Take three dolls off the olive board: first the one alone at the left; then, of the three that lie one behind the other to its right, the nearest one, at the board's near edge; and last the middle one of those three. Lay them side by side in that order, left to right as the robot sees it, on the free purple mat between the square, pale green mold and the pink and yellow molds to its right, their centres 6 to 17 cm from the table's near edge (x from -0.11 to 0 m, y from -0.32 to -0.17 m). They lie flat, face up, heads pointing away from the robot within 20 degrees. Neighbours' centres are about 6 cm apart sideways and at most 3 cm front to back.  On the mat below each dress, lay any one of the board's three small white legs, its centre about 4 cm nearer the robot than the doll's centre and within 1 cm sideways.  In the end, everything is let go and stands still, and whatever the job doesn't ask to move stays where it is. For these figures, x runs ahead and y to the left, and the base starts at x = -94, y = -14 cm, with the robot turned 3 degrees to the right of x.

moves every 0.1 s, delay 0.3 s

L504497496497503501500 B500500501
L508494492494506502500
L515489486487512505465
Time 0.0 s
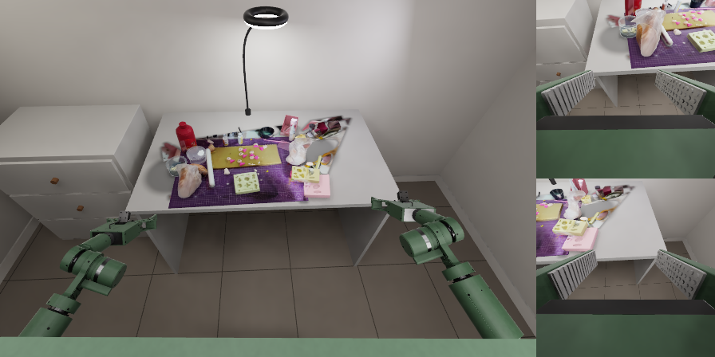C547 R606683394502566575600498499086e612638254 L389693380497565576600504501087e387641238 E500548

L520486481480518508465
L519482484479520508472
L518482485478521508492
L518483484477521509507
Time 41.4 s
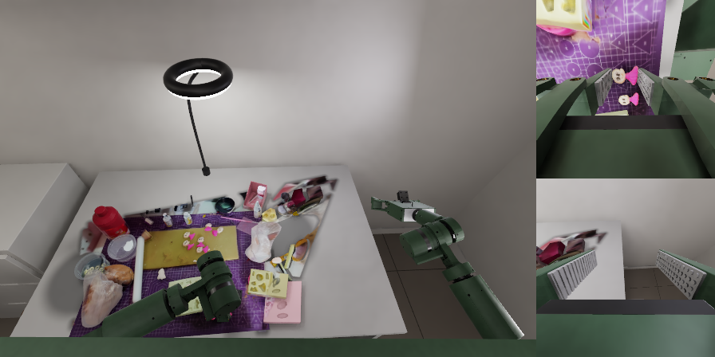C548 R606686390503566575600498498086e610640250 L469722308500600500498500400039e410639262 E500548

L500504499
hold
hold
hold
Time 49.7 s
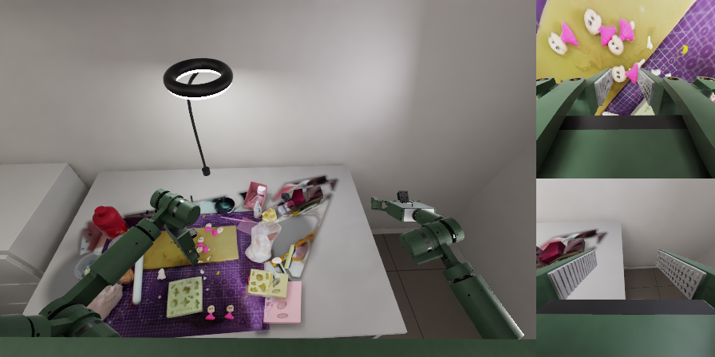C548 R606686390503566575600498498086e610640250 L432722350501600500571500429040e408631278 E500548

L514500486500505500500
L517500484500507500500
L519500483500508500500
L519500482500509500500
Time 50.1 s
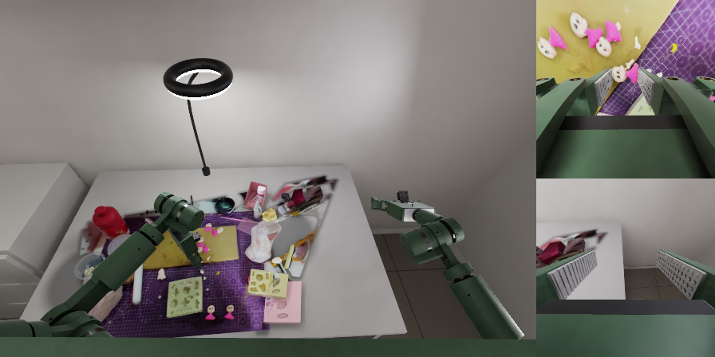C548 R606686390503566575600498498086e610640250 L435722346501600500567500426040e410632276 E500548

L520500481500510500500
L520501481500510500500
L520501481500510500500
L520500481500511500500
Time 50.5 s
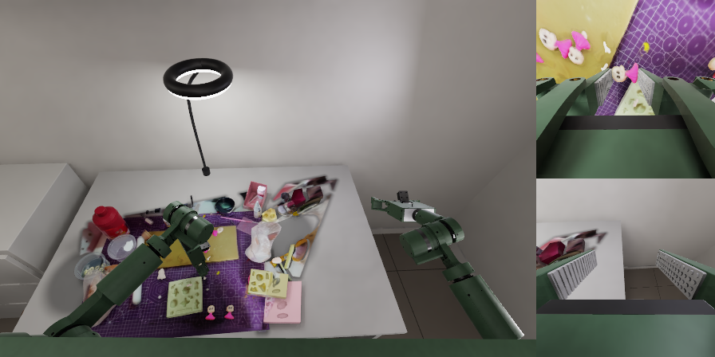C548 R606686390503566575600498498086e610640250 L442721340500600501559500419040e412634271 E500548

L520500481499511500500
L520500482499511500500
L520500482500511500500
L519500481500511500500
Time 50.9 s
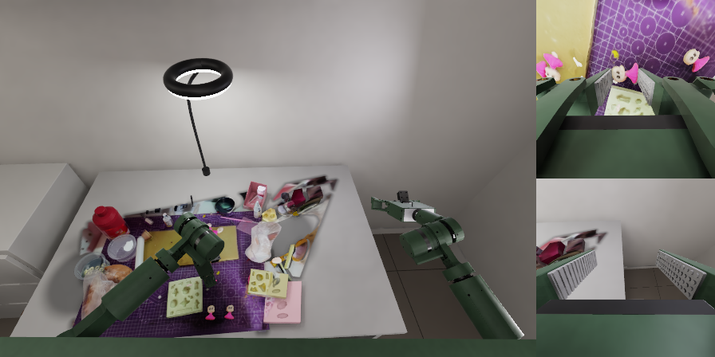C548 R606686390503566575600498498086e610640250 L452722331500600500543500410040e414636266 E500548

L519500481500511500500
L520500482500510500500
L520500482500510500500
L519500482500510500500
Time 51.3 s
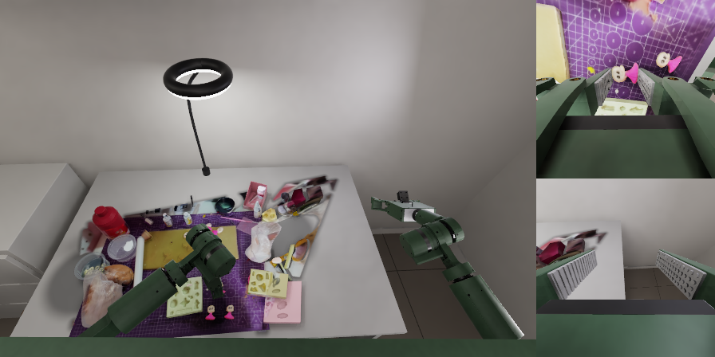C548 R606686390503566575600498498086e610640250 L461722323500600500527500404040e416637263 E500548

L521500483500509500500
L522500485500508500500
L524500487500508500500
L524500489500507500500
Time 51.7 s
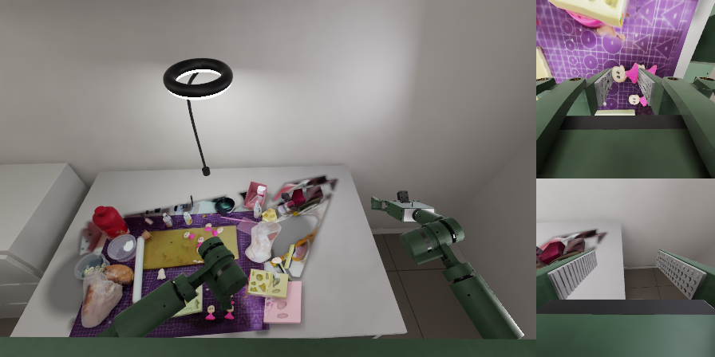C548 R606686390503566575600498498086e610640250 L468722316500600500514500401040e418638260 E500548

L522502490500504500500
L518503492
L511507495
L504510498
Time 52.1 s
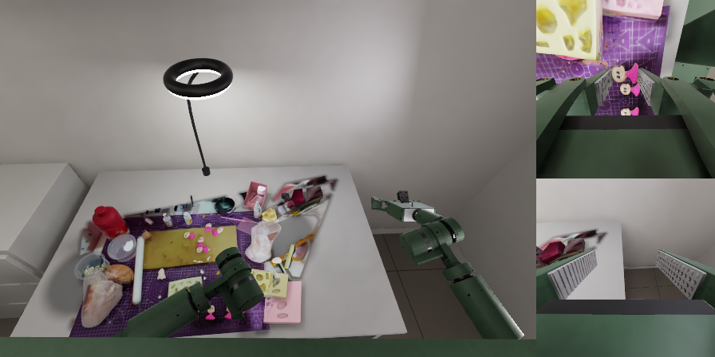C548 R606686390503566575600498498086e610640250 L479722309500600500502500400040e423636259 E500548

L501509499
L500506500
L500503501500500500514
L500501500500500500508
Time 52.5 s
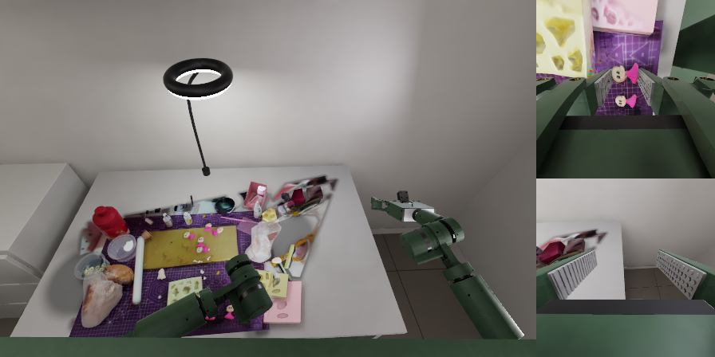C548 R606686390503566575600498498086e610640250 L483725308500600500501500400040e426635259 E500548

L500500500500500500505e503500496
Le503500496
hold
hold
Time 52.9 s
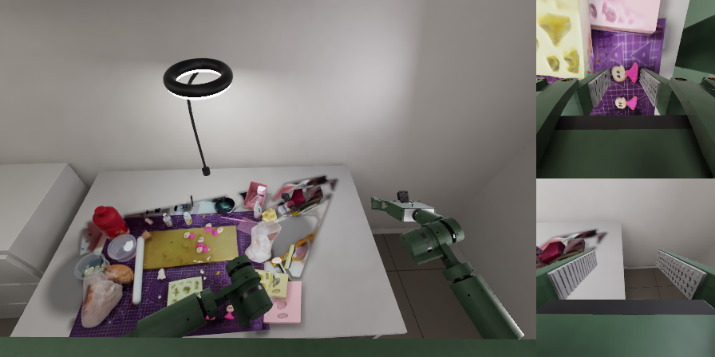C548 R606686390503566575600498498086e610640250 L483726308500600500501500400048e426635259 E500548

hold
hold
L500494500
L500489500
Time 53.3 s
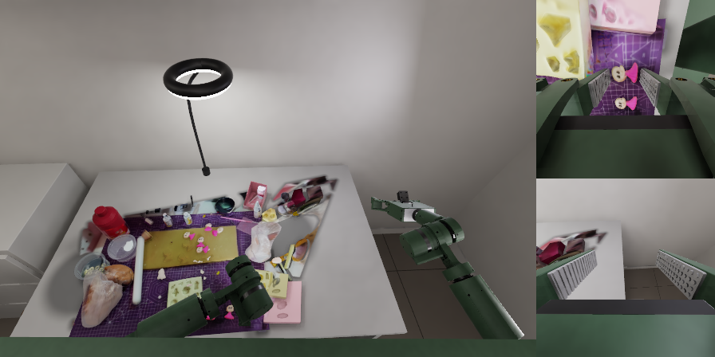C548 R606686390503566575600498498086e610640250 L483726308500600500501500400048e427635258 E500548

L497479501500499500500
L495470502500497500500
L479477512500486499470
L462487522500477499470
L460494533500470500480
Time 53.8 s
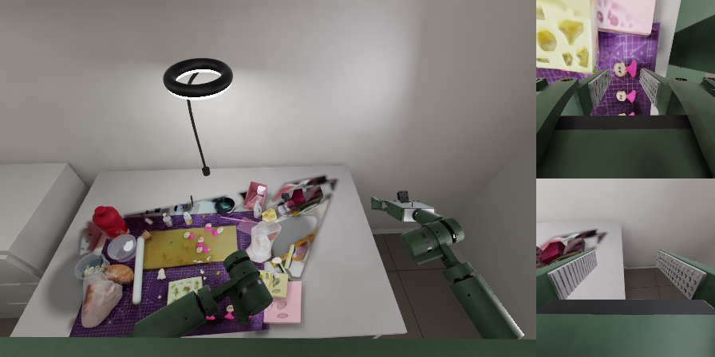C548 R606686390503566575600498498086e610640250 L482719308500600500502500400048e427635258 E500548

L464498542500465500500
L468500548500464500506
L470500549500464500500
L471501548500466500500e494486533
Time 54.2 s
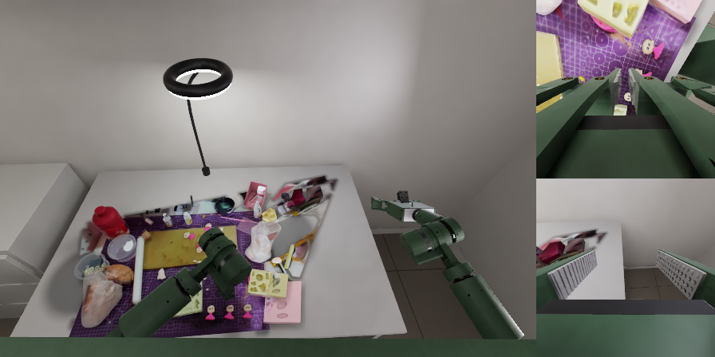C548 R606686390503566575600498498086e610640250 L468714319501600500540500408013e424636260 E500548

L471503546500469500500e490485535
L474504537501477501500
L479506528501484501500
L485506519500490500500
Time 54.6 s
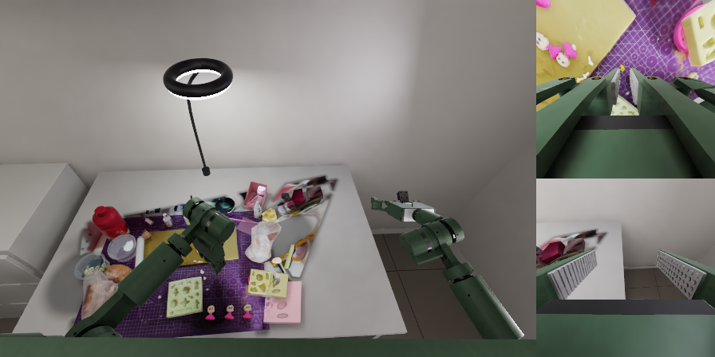C548 R606686390503566575600498498086e610640250 L456715337501600500578499438015e424631270 E500548

L490503511500494500500
L495501505
hold
hold
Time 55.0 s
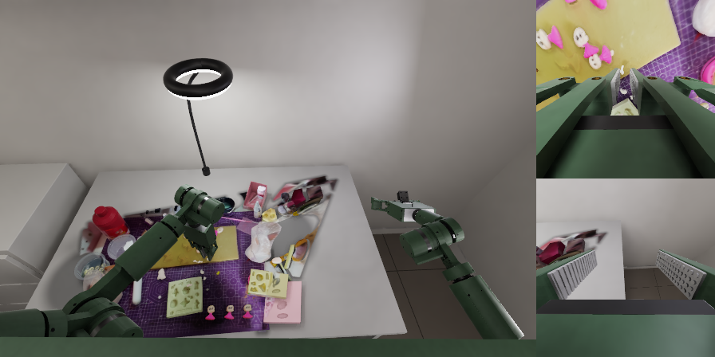C548 R606686390503566575600498498086e610640250 L447718351500600500592500462015e421626280 E500548

hold
L500505500
L500509501500501500500
L500511501
L500513500
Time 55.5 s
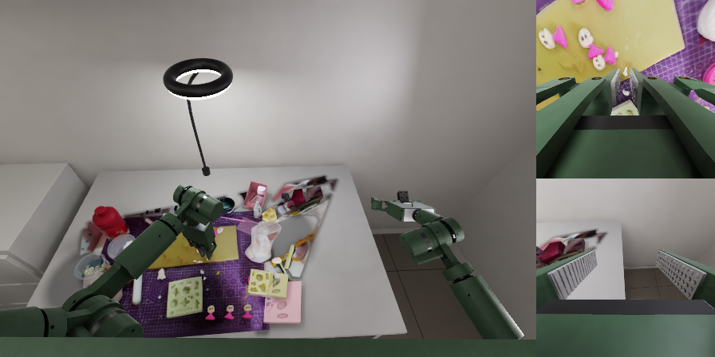C548 R606686390503566575600498498086e610640250 L446719351500600501593500463015e421625281 E500548

L500510500
L500506500
L500503500
hold
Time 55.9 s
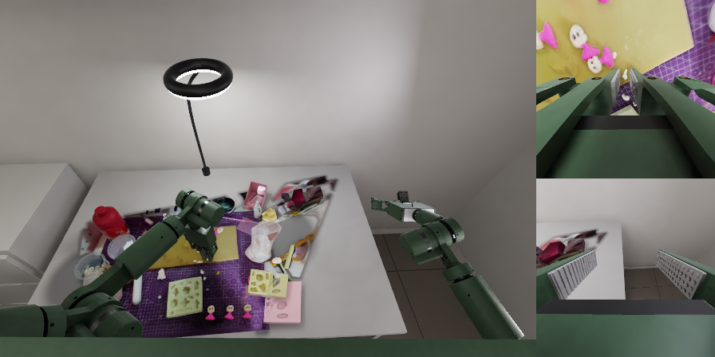C548 R606686390503566575600498498086e610640250 L446723352500600501593500463015e420625282 E500548

hold
hold
L500500500500501500492
L500500500500501500492
L500500500500500500493
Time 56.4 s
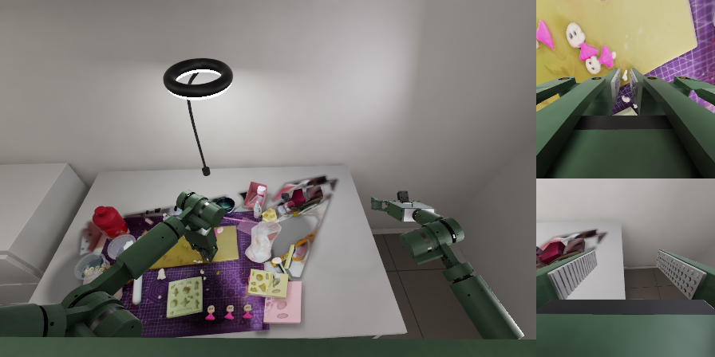C548 R606686390503566575600498498086e610640250 L446725352500600501593500463015e420625282 E500548

hold
hold
hold
hold
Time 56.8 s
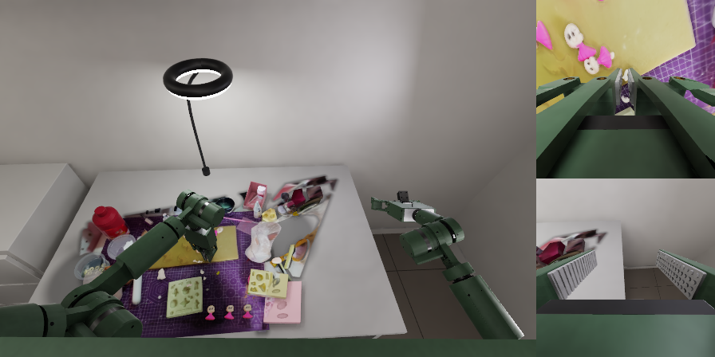C548 R606686390503566575600498498086e610640250 L446725352500600501592500462009e420625282 E500548

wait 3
L499497500
L499493500
L501492500
L501493500
L500496500
hold
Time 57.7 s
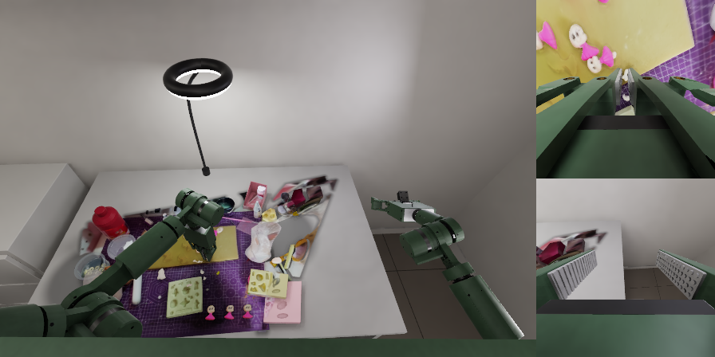C548 R606686390503566575600498498086e610640250 L446723352500600501593500462009e420625282 E500548

hold
hold
L501500497
L502500494
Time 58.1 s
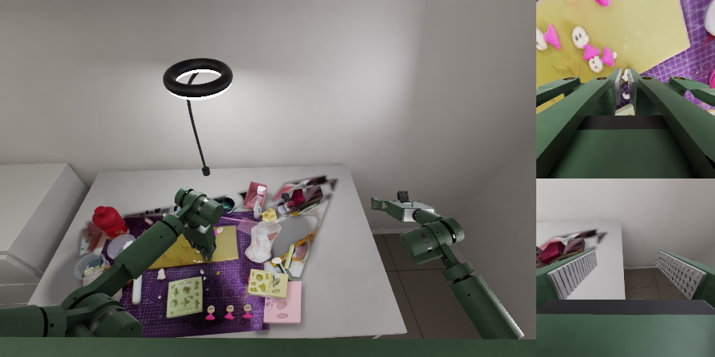C548 R606686390503566575600498498086e610640250 L446721352500600501593500462009e420625281 E500548

L502500490500498500500
L503500486500497500500
L504501480499496499500
L504501476499495499500
L505500474500495500500
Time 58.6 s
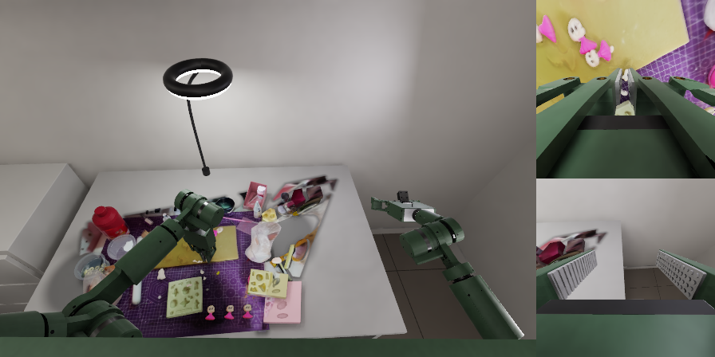C548 R606686390503566575600498498086e610640250 L446721349500600501593500463009e421627279 E500548

L506500473500494500500
L505501472500493500500e498512475
L505501472500493500500e497511475
L504502472500493500500
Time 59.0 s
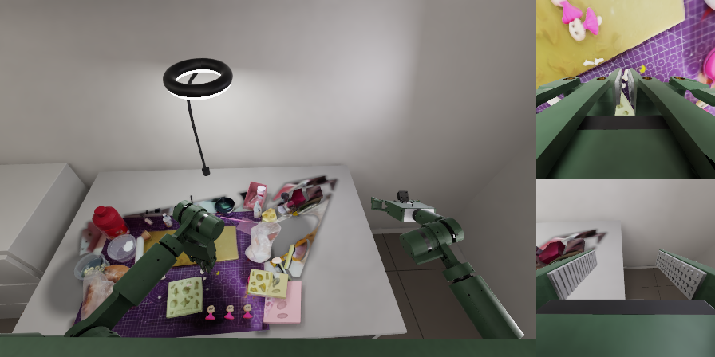C548 R606686390503566575600498498086e610640250 L448721338500600500596500471009e422632268 E500548

L505501472500493500500
L506500472499493500500
L506500473499493499500
L505500473500493499500e496506476
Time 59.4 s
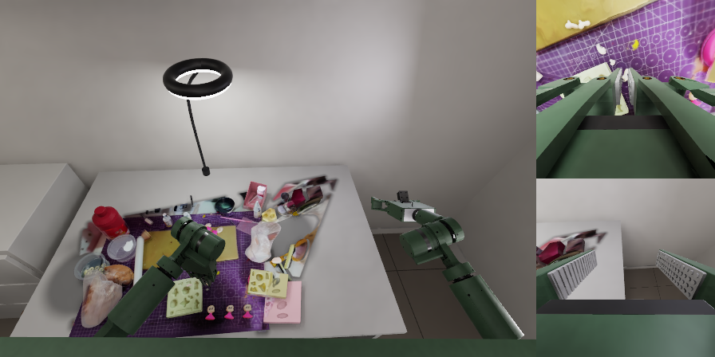C548 R606686390503566575600498498086e610640250 L450721327500600501598500482009e423637257 E500548

L505501472500493500500e494506476
L504501472500494500500
L505501472500494500500
L505501472499495500500
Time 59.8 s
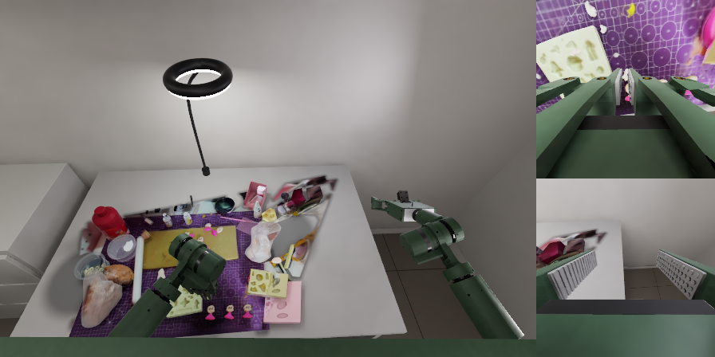C548 R606686390503566575600498498086e610640250 L452721315501600500600499493009e424639246 E500548

L505500472499496500500
L504502476e493503481
L504504479e490503485
L501507487
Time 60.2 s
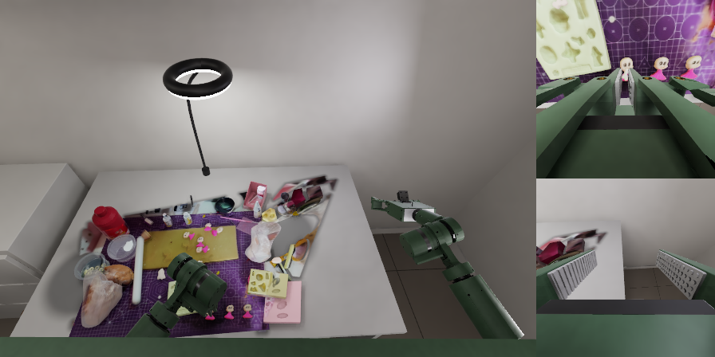C548 R606686390503566575600498498086e610640250 L454721304500600500600500501009e424640236 E500548

L501510494
L500509498
L500506499
L500503500500499500509
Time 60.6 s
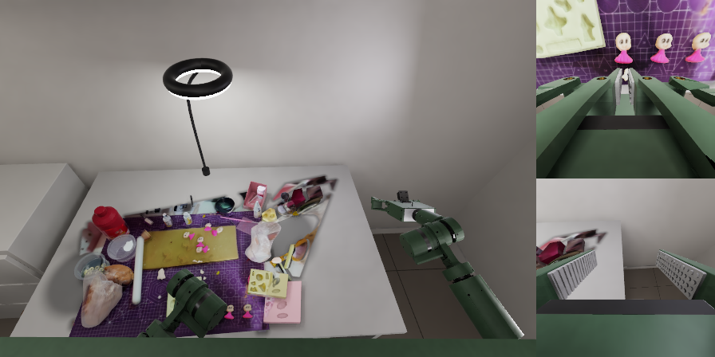C548 R606686390503566575600498498086e610640250 L455724297500600500600500502009e421641230 E500548

L500501500500499500509
L500500500500500500508
Le495501501
hold
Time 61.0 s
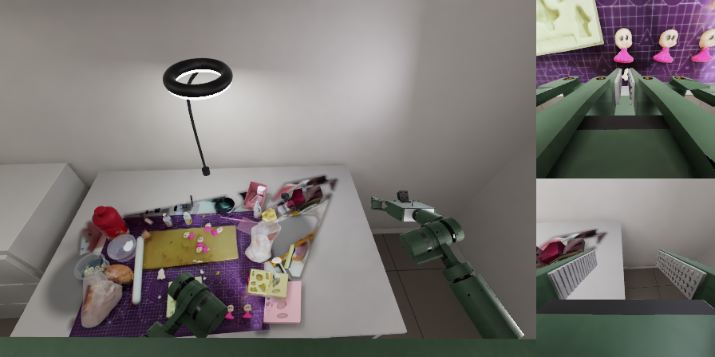C548 R606686390503566575600498498086e610640250 L455726296500600500600500503012e421641230 E500548

hold
hold
hold
hold
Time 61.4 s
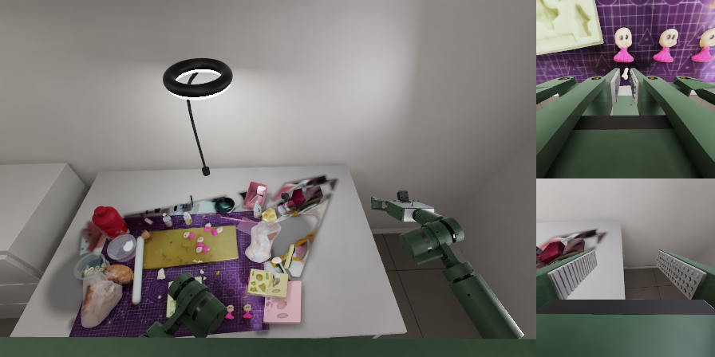C548 R606686390503566575600498498086e610640250 L455726296500600500600500503016e420641230 E500548

L500494500
L500488500
L498479506500504500500
L495473512500507500500
L490479528501520499500
L485486540501534499500
L482492542501537501500
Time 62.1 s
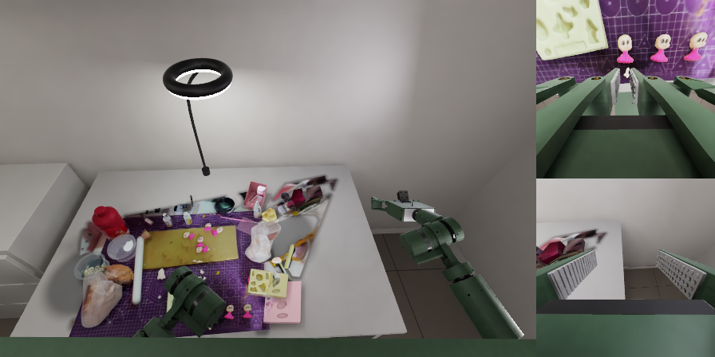C548 R606686390503566575600498498086e610640250 L454719298500600500600500499016e420641233 E500548

L483497540501538501500
L484499538500538500500
L484499536500537500500
L483499536501537500500
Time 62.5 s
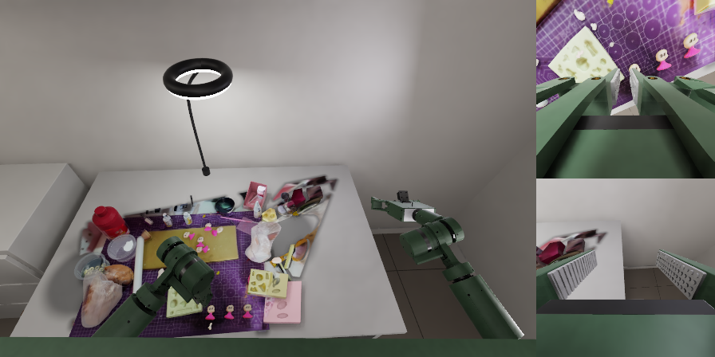C548 R606686390503566575600498498086e610640250 L448714313501600500587499451016e412641250 E500548

L483500536501538501500
L483502538501538501500
L482503539500538500500
L482504537500532501500
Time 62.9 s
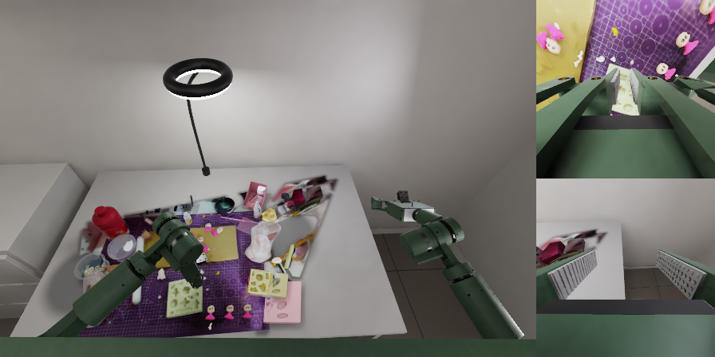C548 R606686390503566575600498498086e610640250 L442715328501600499544499410016e400638267 E500548

L484506534501526501500
L489505524500517500500
L492503515500509500500
L496502507500504500500
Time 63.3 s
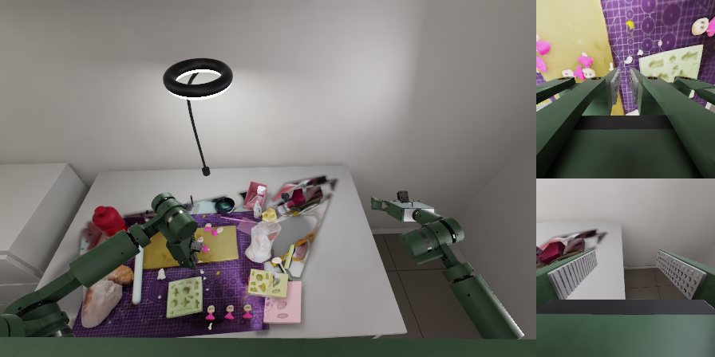C548 R606686390503566575600498498086e610640250 L436717344501600500492500400016e393630282 E500548

L498501501
L500499500
hold
L500505500
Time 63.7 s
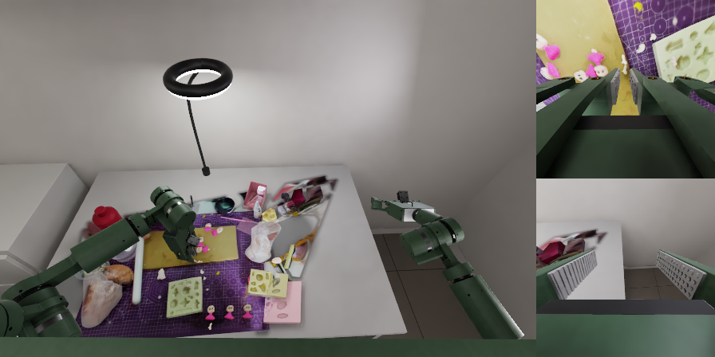C548 R606686390503566575600498498086e610640250 L433718349501600499479500402016e392626287 E500548

L500510500
L500512500
L500513500
L500510500
L500506500
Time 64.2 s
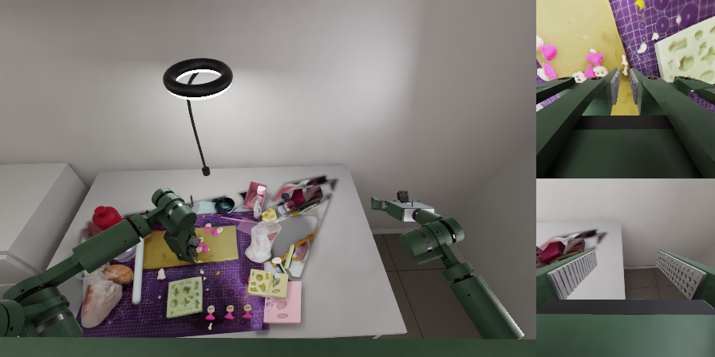C548 R606686390503566575600498498086e610640250 L433721350501600499479500402016e393626287 E500548

L500503500
hold
hold
hold
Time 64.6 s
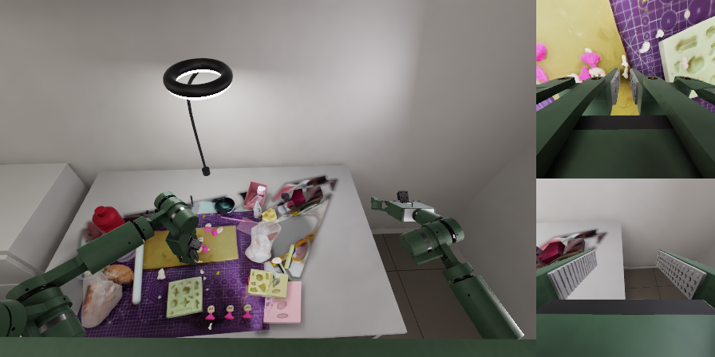C548 R606686390503566575600498498086e610640250 L434725350501600499479499402016e394626287 E500548

L499500500500500501491
L499500500500500501491
L500500500500499500493
hold
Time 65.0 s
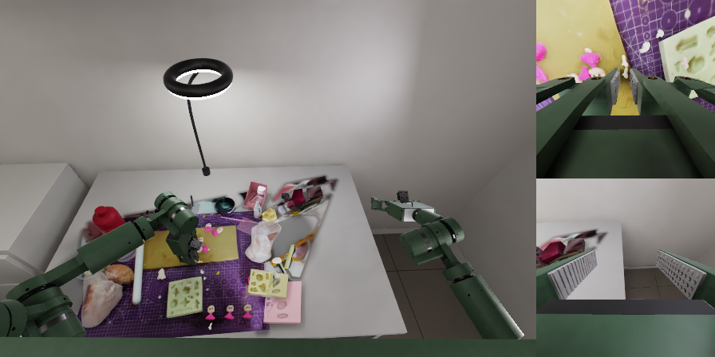C548 R606686390503566575600498498086e610640250 L434725350500600499479499402015e394626287 E500548

hold
hold
hold
hold
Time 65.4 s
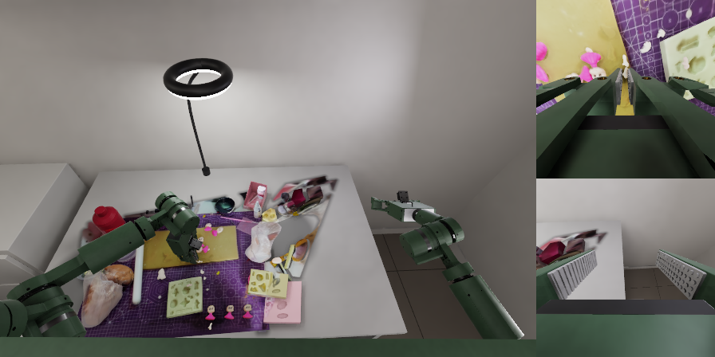C548 R606686390503566575600498498086e610640250 L434725350500600500479500402008e394626287 E500548

hold
hold
L500496500
L500493500
L500493500
L500493500
L500496500
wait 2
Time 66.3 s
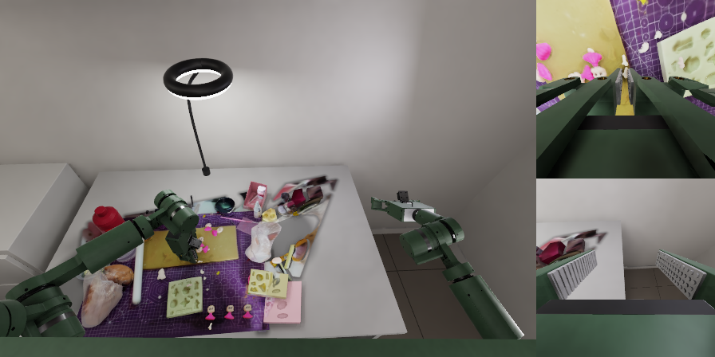C548 R606686390503566575600498498086e610640250 L434722350500600499480499402008e394626287 E500548

hold
L502499498500499500500
L503499495500497500500
L506500491500494500500
L509501488500491500500
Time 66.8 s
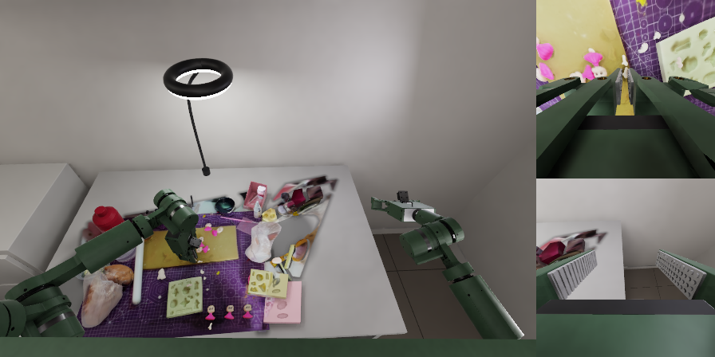C548 R606686390503566575600498498086e610640250 L434722349500600499480499402008e394626287 E500548

L512501483500486500500
L514500479500483500500
L516500477500480500500
L516500477500477500500
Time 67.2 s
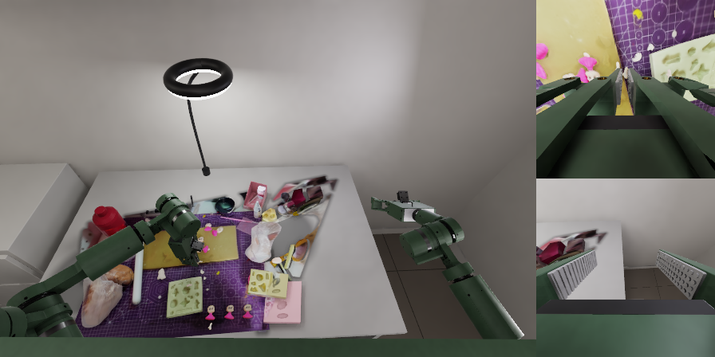C548 R606686390503566575600498498086e610640250 L437722345500600500492500400008e395629283 E500548

L517501476500476499500
L517501476500475499500
L516501476500474500500
L517500476500473500500
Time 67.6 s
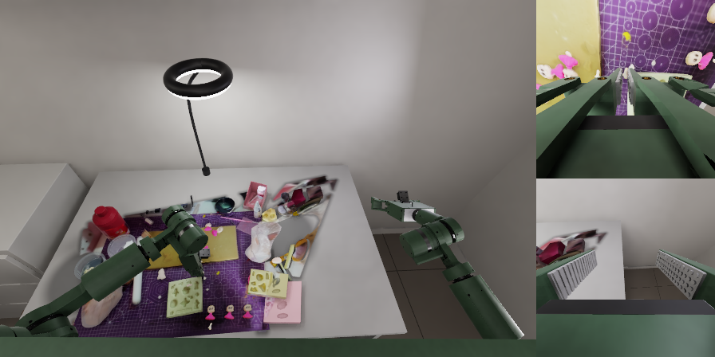C548 R606686390503566575600498498086e610640250 L443721336500600500526500403008e400634275 E500548

L517500476500473500500
L517501476500473500500
L517501475499473499500
L517500476499474499500
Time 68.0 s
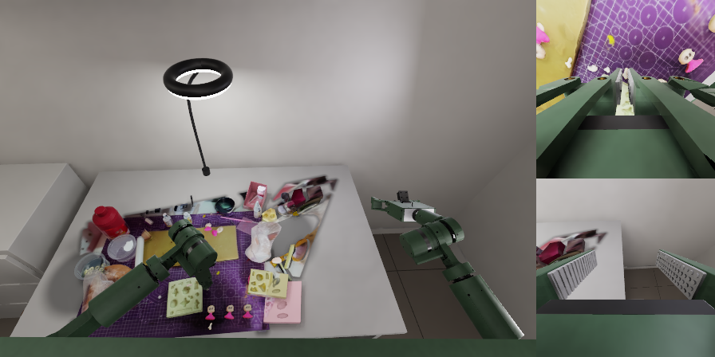C548 R606686390503566575600498498086e610640250 L449721327500600500558500419008e406638265 E500548

L517500476500475500500
L517500476500475500500
L517500476500477500500
L516500476500479500500
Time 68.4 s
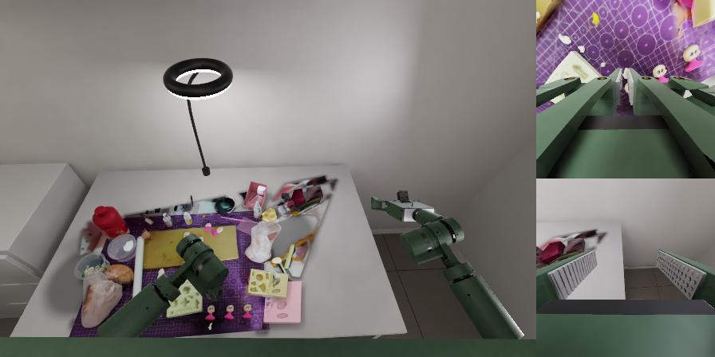C548 R606686390503566575600498498086e610640250 L456722317500600500587500450008e415640254 E500548

L516500475500480499500
L517500475500482499500
L515502478499489500500
L514503481499495500500e499501492
